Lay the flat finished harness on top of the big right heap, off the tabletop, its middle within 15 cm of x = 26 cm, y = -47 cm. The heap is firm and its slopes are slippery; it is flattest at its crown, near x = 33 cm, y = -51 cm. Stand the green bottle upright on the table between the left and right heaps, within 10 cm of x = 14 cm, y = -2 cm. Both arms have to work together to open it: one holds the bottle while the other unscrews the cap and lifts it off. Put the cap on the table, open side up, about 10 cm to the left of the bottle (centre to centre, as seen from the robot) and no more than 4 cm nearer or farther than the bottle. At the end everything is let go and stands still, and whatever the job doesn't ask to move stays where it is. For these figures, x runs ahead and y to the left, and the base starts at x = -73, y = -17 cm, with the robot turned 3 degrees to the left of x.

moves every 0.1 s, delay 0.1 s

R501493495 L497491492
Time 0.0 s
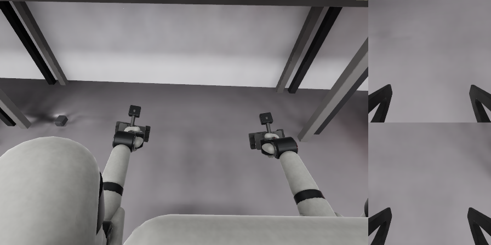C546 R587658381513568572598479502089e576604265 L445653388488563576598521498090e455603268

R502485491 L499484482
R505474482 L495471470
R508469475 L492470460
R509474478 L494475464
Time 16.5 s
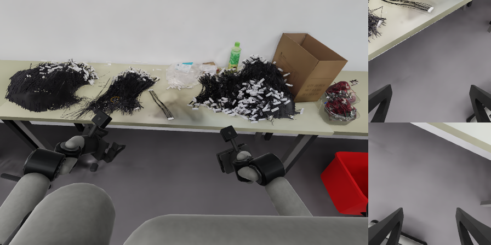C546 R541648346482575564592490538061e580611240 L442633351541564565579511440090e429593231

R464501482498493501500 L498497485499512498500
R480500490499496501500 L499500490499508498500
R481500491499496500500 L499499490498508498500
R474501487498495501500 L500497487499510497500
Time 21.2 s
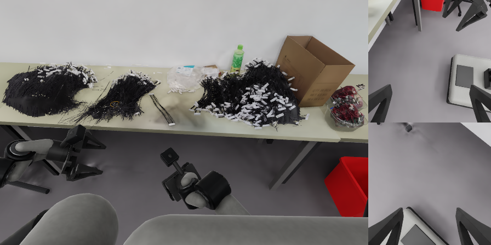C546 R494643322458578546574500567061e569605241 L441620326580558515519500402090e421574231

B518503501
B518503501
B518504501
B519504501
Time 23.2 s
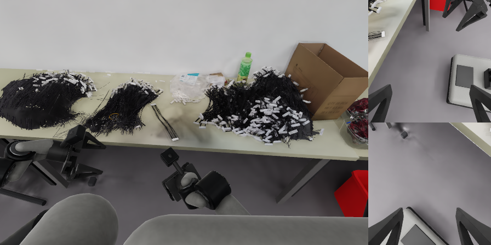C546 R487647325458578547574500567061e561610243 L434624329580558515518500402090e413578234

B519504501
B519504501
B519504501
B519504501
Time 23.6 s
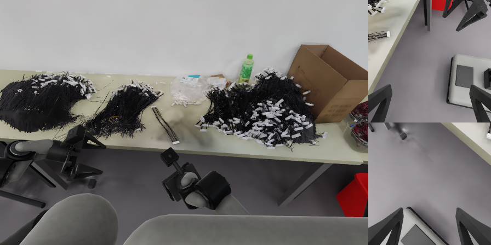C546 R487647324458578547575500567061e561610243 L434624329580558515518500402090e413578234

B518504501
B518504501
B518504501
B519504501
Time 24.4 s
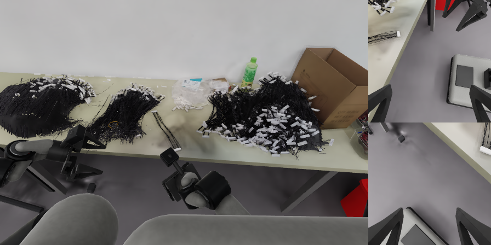C546 R492647323458578547575500566061e565609241 L439624329580558514517500401090e417578234

B519504501
B519504501
B519504501
B519504501
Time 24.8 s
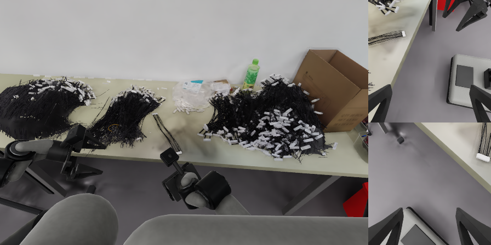C546 R492648325458578547574500567061e567610243 L440625329580558515518500402090e419579234

B519504501
B519504501
B519503501
B519503501
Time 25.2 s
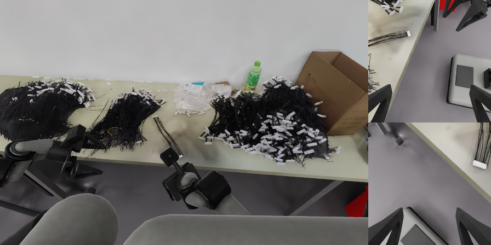C546 R490645326457578546574500568061e565608246 L437622330580558516519500402090e417576235

B519503501
B519504501
B519504501
B519504501
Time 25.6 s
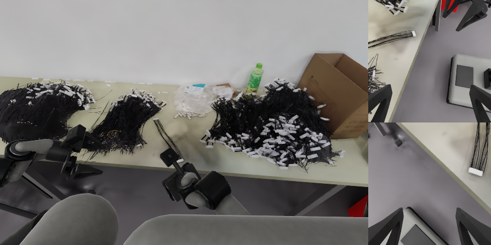C546 R491648324458578547575500566061e565611242 L438625329580558514518500402090e417579234

B519504501
B519504501
B519504501
B519504501
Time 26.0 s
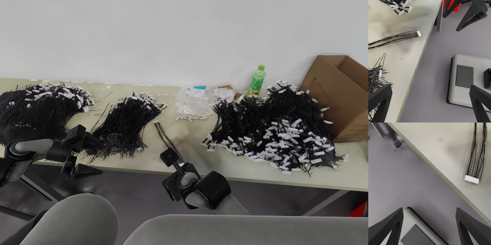C547 R493651326458578546574500567061e567613245 L440628330580558515519500402090e419582235

B518504501
B518504501
B518504501
B519504501
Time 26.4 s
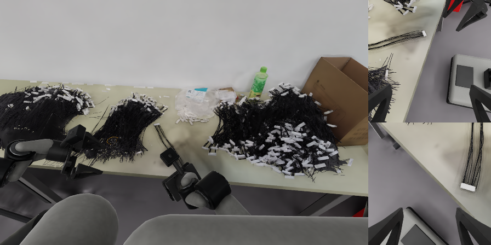C546 R488643324458578547574500567061e562605242 L435620328580558515518500402090e414574233

B519504500
B519504500
B519504501
B519504501
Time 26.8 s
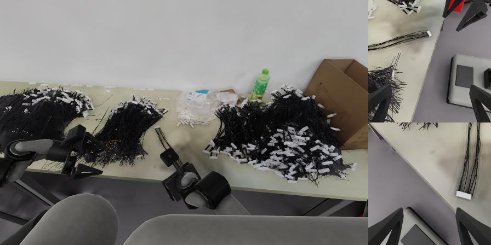C546 R487649324458578547575500566061e561611243 L434626329580558515518500402090e413579234

B519504501
B519504501
B519503501
B519503501
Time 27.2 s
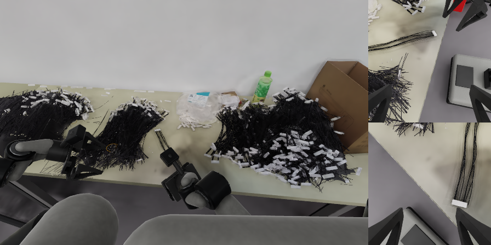C547 R489647322458578546574500567061e563610241 L436624326580558515519500402090e416578231

B519503501
B519504501
B519504501
B519504501
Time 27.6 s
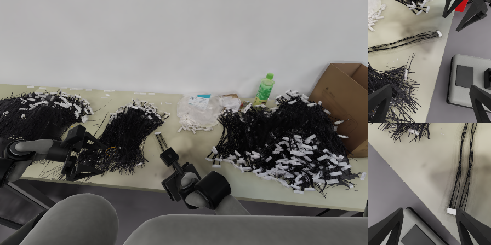C546 R490648322458578547574500567061e564610241 L437625326580558515519500402090e416578231

B519504501
B519504501
B519504501
B519504501
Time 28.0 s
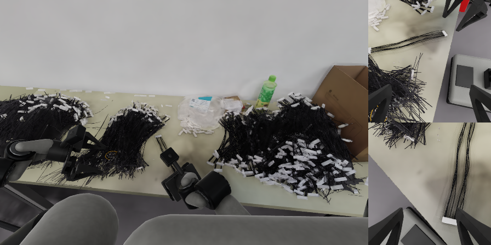C546 R491650326458578547575500567061e565612244 L439627331580558515518500402090e418580236

B519504501
B519504501
B519504501
B519504501
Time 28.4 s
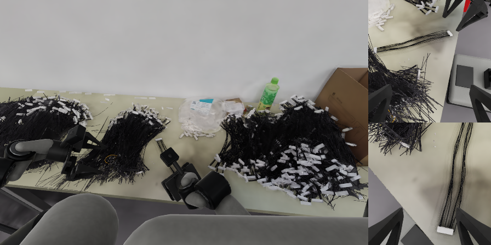C546 R490648323458578547575500567061e564610242 L437625328580558515518500402090e416579233

B519504501
B519504501
B518504501
B518504501
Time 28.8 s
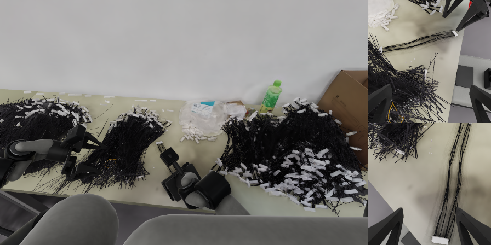C546 R490648323458578547574500567061e564610241 L437625327580558515518500402090e416579232

B518504501
B519504501
B519504501
B519503501
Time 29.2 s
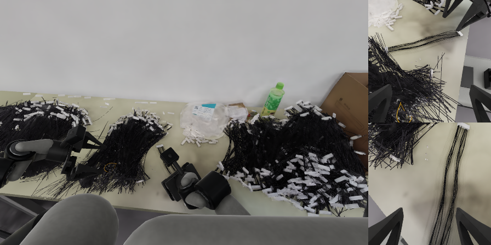C547 R488648322458578547574500567061e562610240 L435625326580558515518500402090e414578231

B519503501
B519503501
B519504501
B519504501
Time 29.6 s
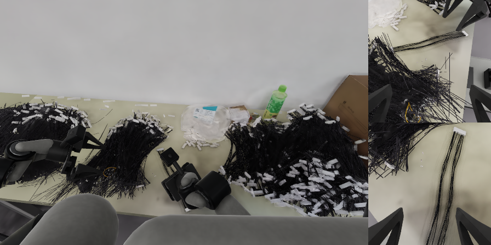C546 R490648325458578547575500566061e563610243 L437625330580558514517500401090e415578236

B519504501
B519504501
B519504501
B519504501
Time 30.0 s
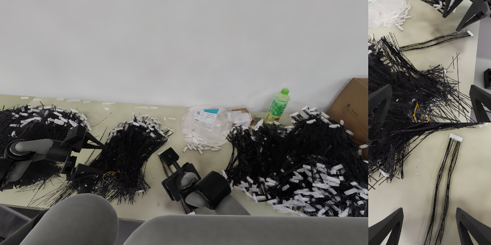C546 R488647320458578547575500566061e562609238 L436624325580558514518500402090e414578230

B519504501
B519504501
B519504501
B519504501
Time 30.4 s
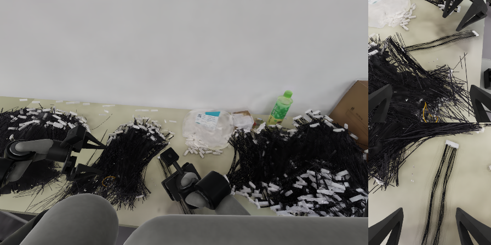C546 R489647322458578547574500567061e564609241 L437624327580558515518500402090e416578232

B519504501
B519504501
B514503501
B509502500
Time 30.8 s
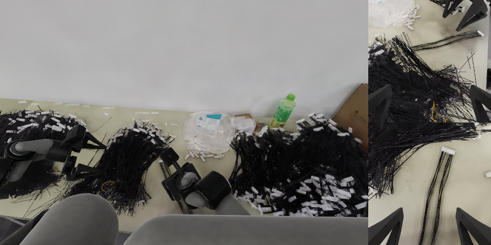C547 R490647324459578547575500566061e563609241 L437624329580558514517500401090e415578234

hold
hold
hold
hold
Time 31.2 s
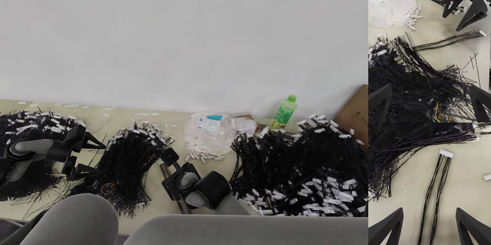C546 R492644323458578547574500567061e566606241 L440620327580558515518500402090e418574232

R501504499
R501508498499499500500
R502520496498498499500
R504526497498497498500
R505522496499498498500
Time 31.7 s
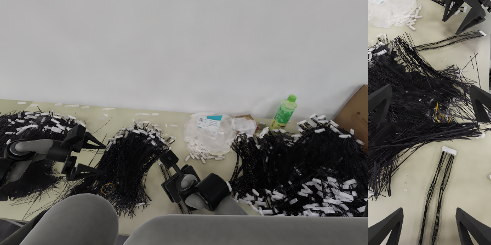C546 R492648322457579545573501568061e567606241 L440620327580558515518500402090e418574232

R503516496499498499500
R503513498
R504515497499498499500
R504512498
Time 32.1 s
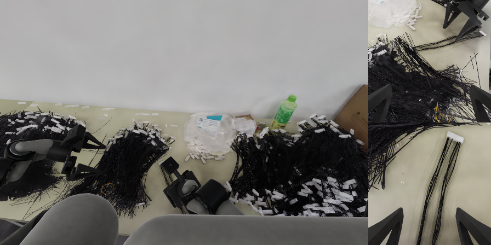C546 R493655321457580543572501570061e568606241 L440620327580558515518500402090e418574232

R503510498499499499500
R503507499
R502506500
R502506500499499499500
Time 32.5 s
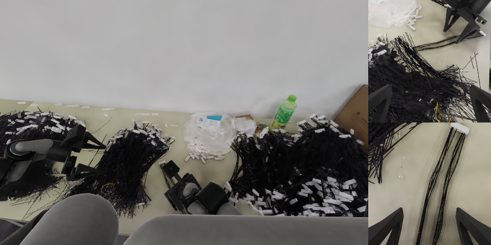C546 R493659320457580542571501571061e569606241 L440620327580558515518500402090e418574232

R502507499
R502504500
R501502500
hold
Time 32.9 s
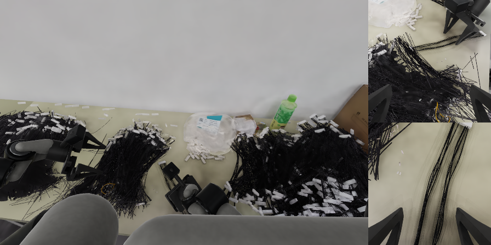C546 R494661320458581540570501571061e569606241 L440620327580558515518500402090e418574232

hold
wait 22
R500500500
R500502500
R501504500
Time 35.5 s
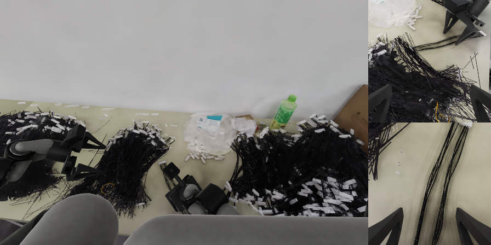C546 R494662320458581540570501571061e569606241 L440620327580558515518500402090e418574232

R500504500
R500504500
R499503499
R499503500
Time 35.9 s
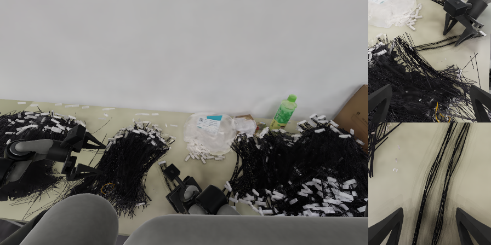C546 R494664320458581540570501571061e569606241 L440620327580558515518500402090e418574232

R499503500
R499503500
R499502500
R498502500
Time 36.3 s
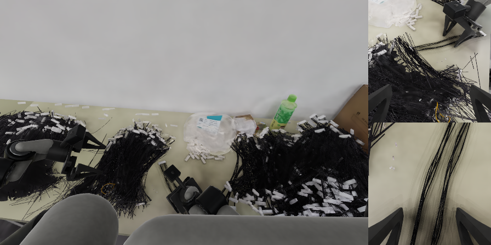C546 R494666320458581540570501571061e569606241 L440620327580558515518500402090e418574232

R499503501
R499503500
R500500500
R500500500
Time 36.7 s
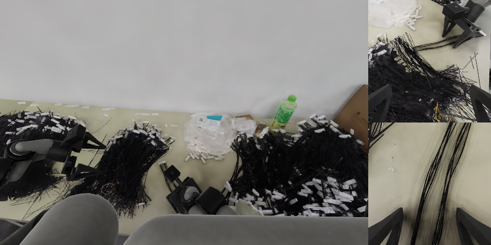C546 R494667320457581541570501571061e568606241 L440620327580558515518500402090e418574232

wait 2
R500500499
R500499499
R500498500500500500460
R499498500501500500460
R499498500500500500460
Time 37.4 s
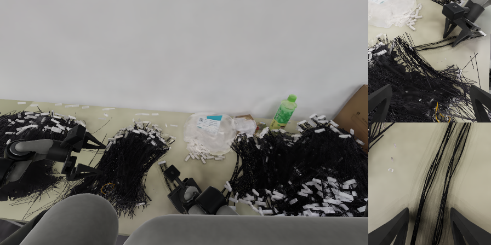C546 R494667321457581541570501571039e568606242 L440620327580558515518500402090e418574232

R500499499500500500472
R499498499500500500472
R500498499500500500472
hold
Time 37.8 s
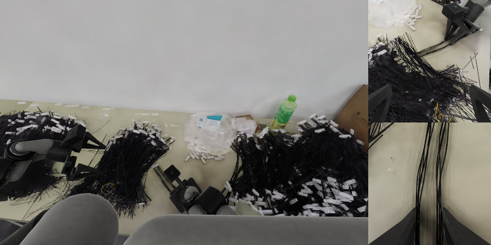C546 R494667321458581541570501571029e568606242 L440620327580558515518500402090e418574232

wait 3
R501495501
R502490502
R506480506
R510475508
R517469513
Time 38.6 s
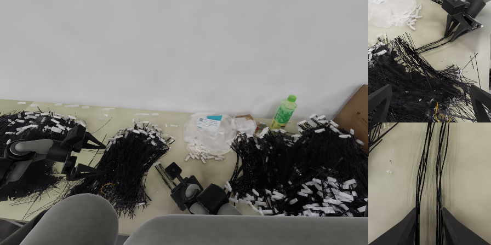C546 R496663322458581541571500571029e570606242 L440620327580558515518500402090e418574232

R524466515500500500490
R531472517
R532479517501501500490
R529485513500501499490
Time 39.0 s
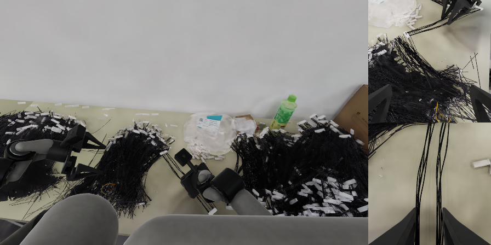C546 R505651327458580542571501570029e576604244 L440620327580558515518500402090e418574232

R529486512500501499490
R530485514500501500490
R534485516
R520490508500501500490
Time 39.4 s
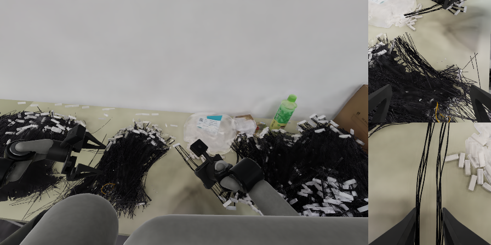C546 R517646333459581543573501569029e582602245 L440620327580558515518500402090e418574232

R519490508
R524488510500501500490e518490507
R535487515e523487508
R523490512
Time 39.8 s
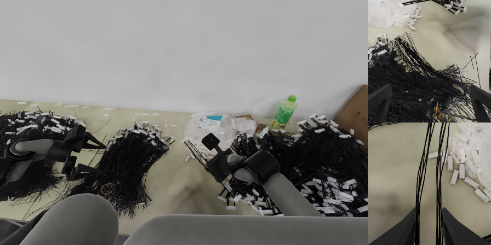C546 R526643336459581543574502567029e588600246 L440620327580558515518500402090e418574232

R519489510500501500490
R522487510
R535485515500502499490
R521490509
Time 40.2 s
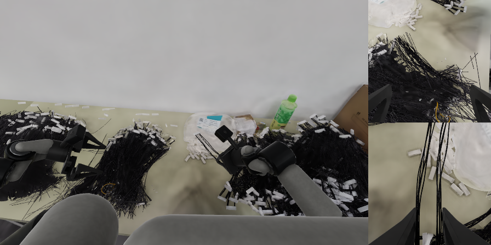C546 R537639341461581544576501565029e593597248 L440620327580558515518500402090e418574232

R517490507e514489505
R524488508500501500490e517487504
R537485514501503498490
R535484512501504499490
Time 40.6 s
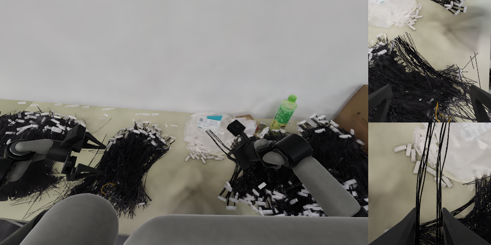C546 R547636344462582544577501563029e598594249 L440620327580558515518500402090e418574232

R531486506500504501490
R532487505500505500490
R532491501499506500490
R533490499500507500490e510492492
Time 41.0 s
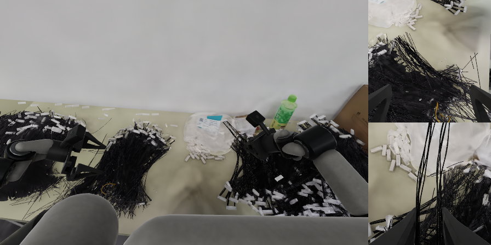C546 R561630348466581548582500557029e602591247 L440620327580558515518500402090e418574232

R535490499500507500490e510492491
R522495499500504499490
R520494499500505500490
R526493498499506501490
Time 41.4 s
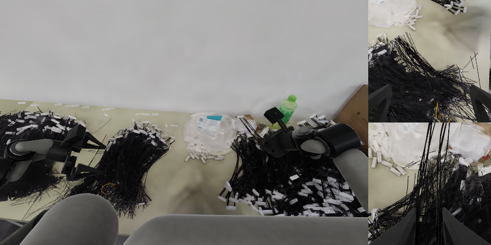C546 R573627348471581551587500549029e605590244 L440620327580558515518500402090e418574232

R537489500500509500490e506494494
R519493500500505500490
R523495498499505499490
R530494498499507500490
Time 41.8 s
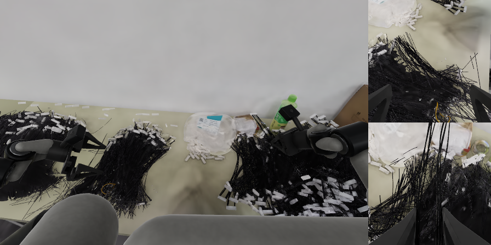C546 R583624348475580554591501542029e606589242 L439620327580558515518500402090e418574232

R540491500500509499490
R520495499499505500490
R519495498499505501490
R527493499499507501490e507492498
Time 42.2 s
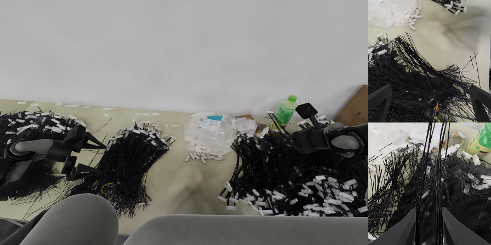C546 R595622348481581556594499533029e606588241 L440620327580558515518500402090e418574232

R538489500500509500490e508490498
R524493500500505499490
R523494500500505500490
R528495500500506501490
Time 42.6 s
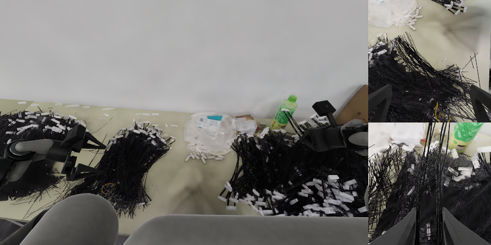C546 R606619347486581557597500524029e608586240 L440620327580558515518500402090e418574232

R538492501500508500490
R536494504500507500490
R535497506500506500490
R536496507500506499490e510487508
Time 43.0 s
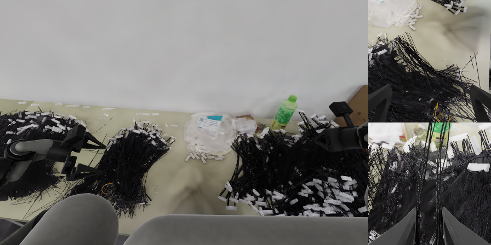C546 R620620347491582557599502513029e609585241 L440620327580558515518500402090e418574232

R535496510501505499490e510486510
R534498512501505499490
R529499511501504500490
R518499507
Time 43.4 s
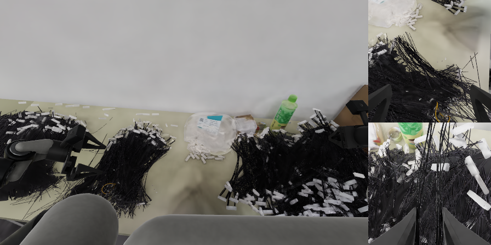C546 R634620350496581558600502505029e612581244 L440620327580558515518500402090e418574232

R515498506500501499490
R513499507
R513499507500501499490
R511497506
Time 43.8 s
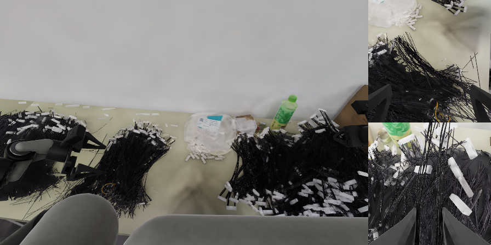C546 R640622352497582557600501503029e613579246 L440620327580558515518500402090e418574232

R509497505501501500490
R507497504
R507498504
R506498504
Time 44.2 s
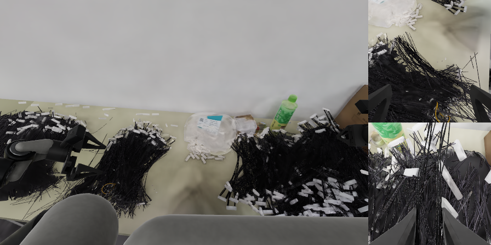C546 R643622353498582558600502501029e614578248 L440620327580558515518500402090e418574232

R508497504500501499490
R505496504
R503496503
R502497502
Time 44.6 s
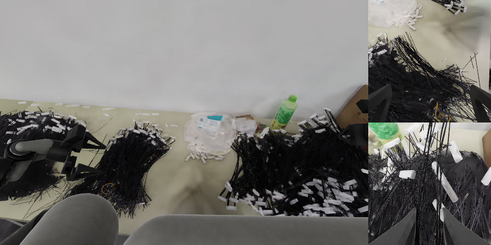C546 R645623354498582558600502501029e614578249 L440620327580558515518500402090e418574232

R501498501
R501497502
R501497502
R501497502
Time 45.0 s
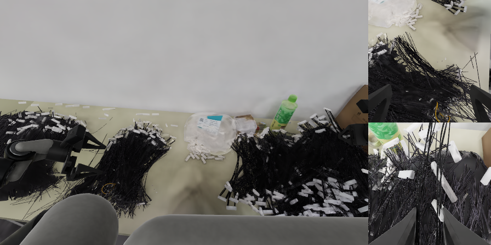C546 R645623354498582558600502501029e614578249 L440620327580558515518500402090e418574232

R501498500
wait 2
R501500501
R501501502
R501504503
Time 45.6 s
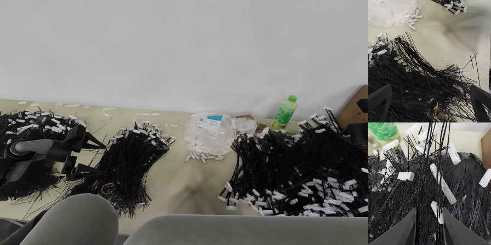C546 R645623354499581558600501501029e614577250 L440620327580558515518500402090e418574232

R502504504
R502503504
R501503503
R501503504
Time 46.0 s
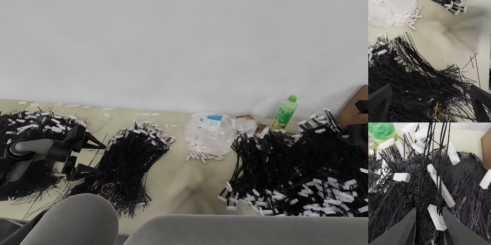C546 R646625355499582558600501501029e615577251 L440620327580558515518500402090e418574232

R501503503
R500504503
R499504503
R498506501
